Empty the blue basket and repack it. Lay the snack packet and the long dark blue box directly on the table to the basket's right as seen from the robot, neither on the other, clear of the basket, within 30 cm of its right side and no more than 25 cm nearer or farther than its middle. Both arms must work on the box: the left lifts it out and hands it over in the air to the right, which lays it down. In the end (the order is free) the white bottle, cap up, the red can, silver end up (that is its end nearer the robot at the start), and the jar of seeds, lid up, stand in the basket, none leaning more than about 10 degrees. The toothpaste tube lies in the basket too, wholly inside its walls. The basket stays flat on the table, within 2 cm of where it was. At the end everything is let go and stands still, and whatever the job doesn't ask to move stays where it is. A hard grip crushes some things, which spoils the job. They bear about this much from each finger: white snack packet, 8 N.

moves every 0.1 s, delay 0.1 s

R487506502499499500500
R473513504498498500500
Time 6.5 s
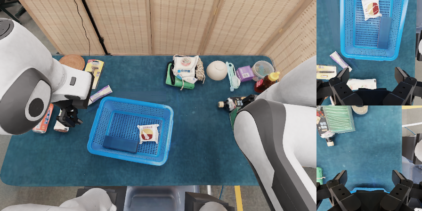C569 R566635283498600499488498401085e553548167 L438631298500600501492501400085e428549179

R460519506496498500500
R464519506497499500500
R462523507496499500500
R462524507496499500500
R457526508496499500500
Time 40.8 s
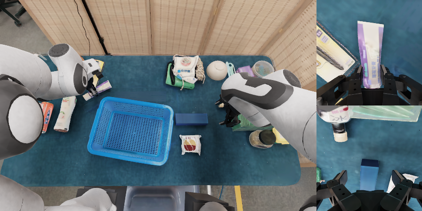C569 R569684311470595501509504401084e561544229 L417698347501600502560501420031e429555263

R522488474500487497500 L512450477497506501490
R518489476500489498500 L512460475497506502490
R517489476500489498500 L517464465497508502490
R517489477500488498500 L521467457497510502490
R517489477500488497500 L523469453497512502490
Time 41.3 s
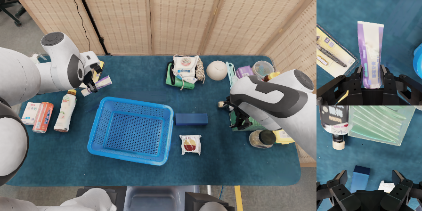C569 R578682307475597499523505403084e562543225 L422685345502600502555501416031e430549253

R518489477500488497500 L526471449498513502490
R518489476500488498500 L528472447498514502490
R517489476500488498500 L529474444498515502490
R512491478500491499500 L522479453498512502490
R512491479500491498500 L522481453498512503490
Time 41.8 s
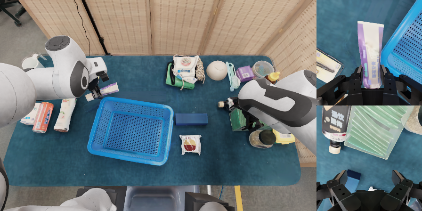C569 R586680304480598497536505407084e564543222 L432678334502600501541500409031e432544241

R512491478500490498500 L522484452498512503490
R515490478500489498500 L526485448498514503490
R511491479500492499500 L520486455498511502490
R512491479500492498500 L521488454499512502490
R513492479500491498500 L522489453499512502490
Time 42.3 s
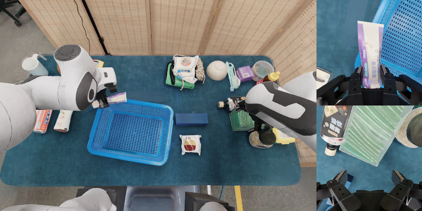C569 R592678301483599497546505412084e565542218 L442676323502600500527499404031e434541230

R514492478500490498500 L526491450499514502490
R510493480500492499500 L521491456499511502490
R511494480500492498500 L523492456499511502490
R511495480500491498500 L523492455499512502490
R513495479500490498500 L527493451499513502490
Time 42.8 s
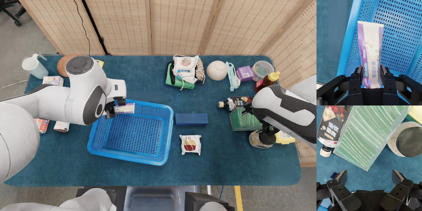C569 R598676298487599497555505417084e565542216 L452675312501600499513499401031e434540221

R510496481500492498500 L521493457499511501490
R511496481500492498500 L522493456499511501490
R511497482501492498500 L523494455499511500490
R513498482501491498500 L527495451499513500490
R509498484501493498500 L520495459499510500490
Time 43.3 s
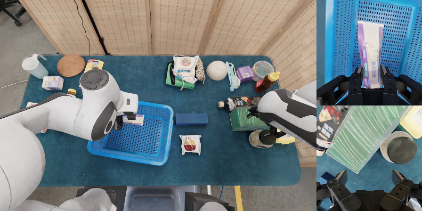C569 R604675295490599497563504423084e566541214 L462675301500600499498499400031e434540213

R512500483501493498500 L518502460499509501490
R514501483502491497500 L517510461499509501490
R512502484502492497500 L514511465499507501490
R514503483502492497500 L512522470500506500490
R514503483502491497500 L509532477501504500490
